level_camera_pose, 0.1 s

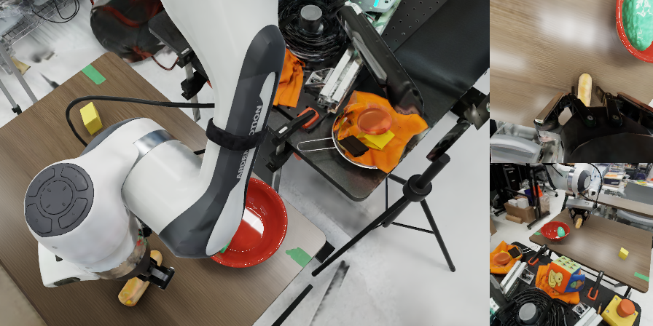R -182 703 149, 0 100 2, 88 2 -47, 54. Camera 686, -2 90 44, 100 2 0
R455676287500600502588502453054

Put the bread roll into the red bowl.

R454677286500600500588500452012
